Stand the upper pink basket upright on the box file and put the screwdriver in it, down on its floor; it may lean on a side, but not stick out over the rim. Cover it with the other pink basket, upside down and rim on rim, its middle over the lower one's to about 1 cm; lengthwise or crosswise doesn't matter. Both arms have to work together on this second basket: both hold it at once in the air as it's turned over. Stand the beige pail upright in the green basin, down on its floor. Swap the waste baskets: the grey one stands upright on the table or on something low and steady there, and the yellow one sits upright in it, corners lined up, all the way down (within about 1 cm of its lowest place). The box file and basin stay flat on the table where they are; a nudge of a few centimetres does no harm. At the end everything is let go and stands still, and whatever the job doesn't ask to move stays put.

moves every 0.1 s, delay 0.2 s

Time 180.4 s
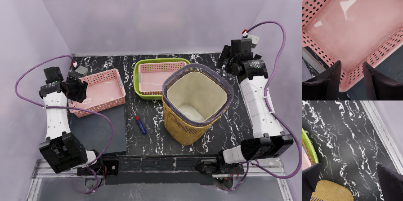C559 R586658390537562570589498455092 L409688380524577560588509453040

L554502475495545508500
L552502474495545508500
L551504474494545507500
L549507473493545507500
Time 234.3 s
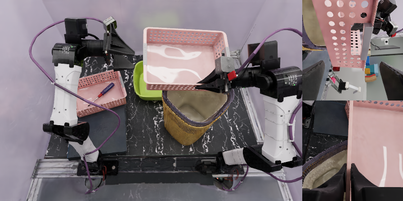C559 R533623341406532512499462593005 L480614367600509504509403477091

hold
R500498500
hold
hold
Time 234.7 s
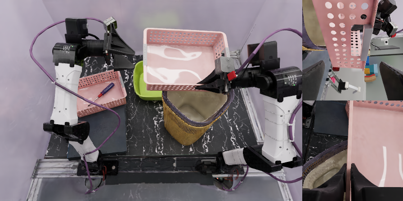C559 R533623341406532512499462593005 L480615367600509504509403477091

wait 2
L503499500
L506499501503499501500
L512499501505499501500
L518498500506499502500
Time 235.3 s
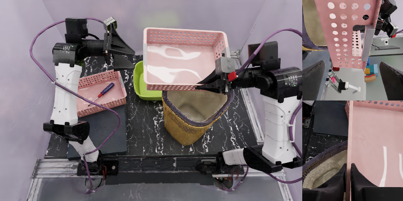C559 R533623341406532512499462592005 L480615367600509504510403477091

L521500500505499501500
L521501501504499500500
L517503501502499500500
L512502501
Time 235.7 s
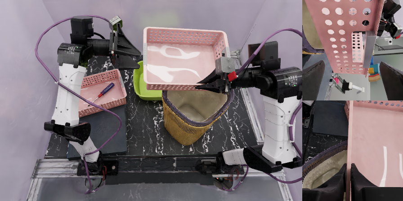C559 R533623341406532512499461592005 L486616367599510503511404473091

L507500501
L503500501500499500500
L501498500
L501498499
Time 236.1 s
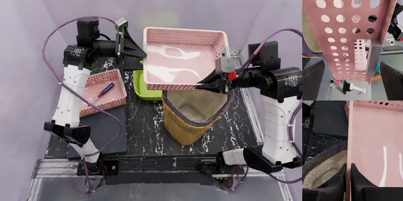C559 R533623341406532512499462592005 L489617367599511503511405472091

L501499500501499499500
L501501500
L500506501
L500509502
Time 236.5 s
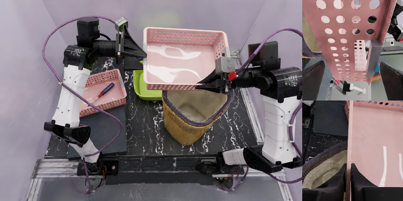C559 R533623341406532512499462592005 L489617367599510503511405472091

L499508502
L499506503
L501503503
L504502502
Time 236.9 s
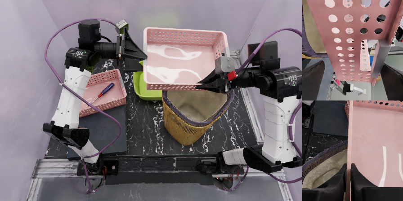C559 R533623341406532512499462593005 L489619368599510504511404473091

L509502502
R501499498 L514502502
R501499498 L515503501
L512503501
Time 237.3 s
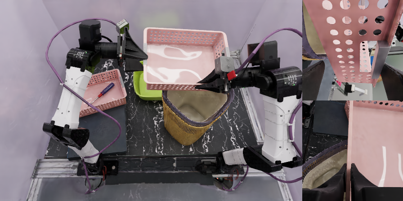C559 R533623342406532512499462593005 L490619368599510504510405471091

L507503503
L503502502499498500500
L501500501
L501498500
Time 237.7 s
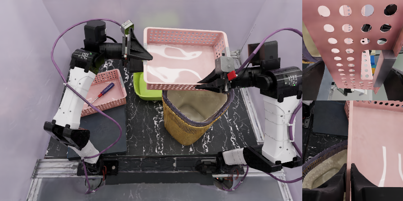C559 R533623342406532513499462592005 L494620368599510503510405472091

L501498500500499500460
L501498500500499500460
L500498501501499500460
L500499501501499500460
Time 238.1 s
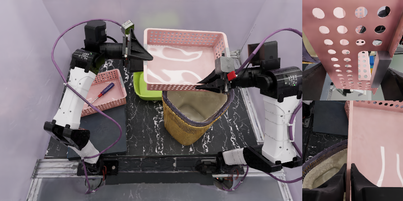C559 R533623341406533513499462592006 L494620367599510503510404473083

L500499501501499500460
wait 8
R499499500502500500496 L500497500503499500490
R500498501505500499496 L500496501506499499490
R501498503511499499496 L501493500512498499490
R502498505517499498496 L501491500517498498490
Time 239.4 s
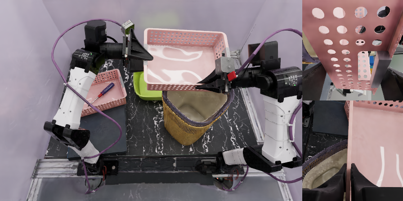C559 R533623341406533513499461592006 L494620367599510503510404472083

R503499508524499497496 L502489500524498497490
R504499511529499496496 L503488501528498496490
R504499514532499496496 L503488502531498497490
R504499517533500496496 L504489503532499497490
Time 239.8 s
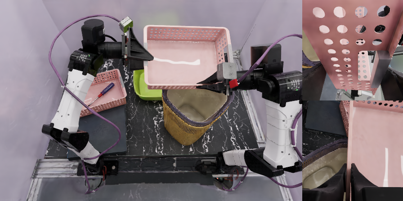C559 R534622341407532516498449586006 L494616366600507506509409460083

R504499520534500497496 L504490505533500498490
R504498522534500497496 L505489505533500498490
R504497524535500497496 L504488505534500498490
R503494525536500497496 L504487505535501498490
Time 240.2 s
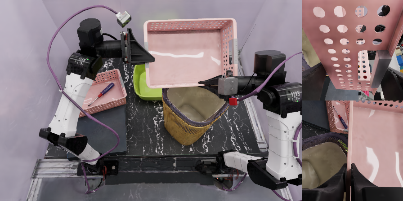C559 R535623343407529524495427568006 L496611365600502508507423436083

R503493527537501497496 L503486505536501498490
R503491527537501497496 L503486505536501498490
R504490528537501497496 L503487505536501498490
R504489530537501497496 L504487506535501498490
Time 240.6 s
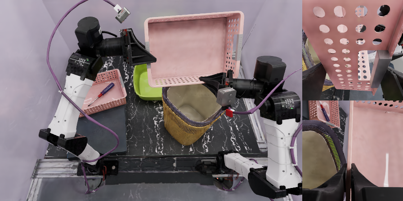C559 R537624348408522532493411544006 L497607366600498508506445417083

R504487531536501497496 L504488506535501498490
R504486531536501497496 L504488506535501498490
R504485532536501497496 L504489507535501498490
R505484532536502498496 L504490508535501498490
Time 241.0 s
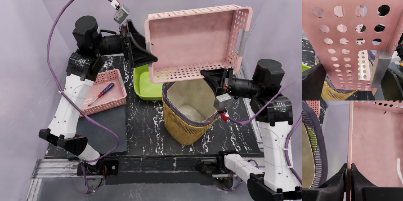C559 R538623355408514537491402515006 L498603367599493507505472404083

R505483532536502498496 L504491508534501498490
R506482532535502498496 L505492509534501498490
R506481532534503498496 L505493510533501498490
R506481534534502498496 L505494512532501498490
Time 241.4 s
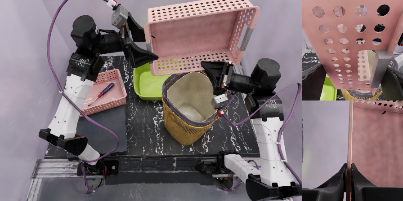C559 R540620362408504540489402484006 L498598367599488504505503400083

R506482535532503498496 L505497513531501499490
R506483535532503498496 L506499514531501499490
R506482534531503498496 L506499514530501500490
R506482534530504499496 L506500514530501500490
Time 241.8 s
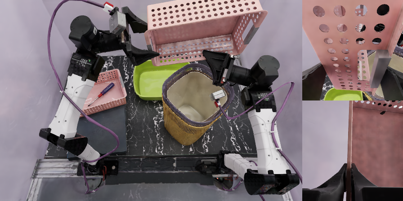C559 R541614370408494538486413453006 L499593368599484500506534406083

R505481534530504499496 L505499515530501500490
R504478532530503500496 L504498514530501500490
R502473531530503500496 L502495512530501500490
R501469528530502501496 L501492510531500500490
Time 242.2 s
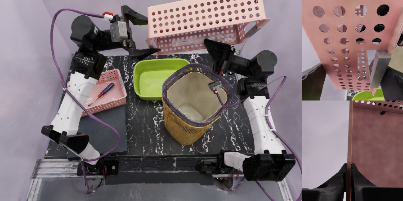C559 R542609379407486535484430430006 L500591370598482496508560420083

R499466526530502501496 L500490508531500500490
R498467526529502502496 L499491508531500500490
R497467526527501502496 L498491509529500500490
R496469527525501503496 L497492510527499501490
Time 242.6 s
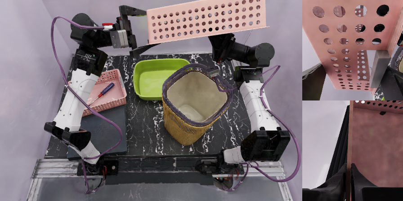C559 R542599386406479528484455412006 L499586372598481492511581442083

R496473526520501503496 L496493509523499501490
R495476524516500504496 L496495508519499502490
R496484521509501504496 L496499507512499502490
R497491520504501505496 L497502508506500502490
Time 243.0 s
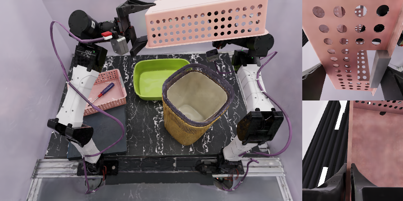C559 R541589390405475519485482403006 L499581372598482489514594467083

R498499520498501505496 L498506509
R499502520496501505496 L499508509498500502490
R499504520495501505496 L499508509497500502490
R499504519494501505496 L499509509496500502490
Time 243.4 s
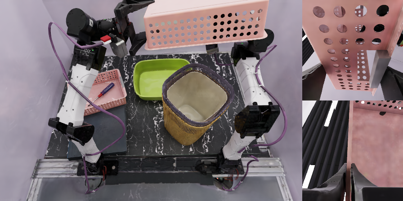C559 R540584391405473516485493401006 L498579372598483487514596478083

R499505519494501505496 L499509509496500502490
R499505519494501505496 L499509509496500502490
R500504518494501505496 L500508508496500502490
R502502515495502505496 L501507505497500502490
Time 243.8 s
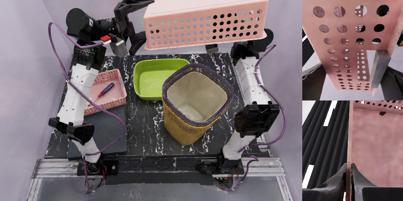C559 R540585392405473515486494401006 L498580372598483487514597478083

R503499510496502504496 L502505502
R503497507497502504496 L503503499
R503496506497502504496 L502503498
R503496506497502504496 L502502498
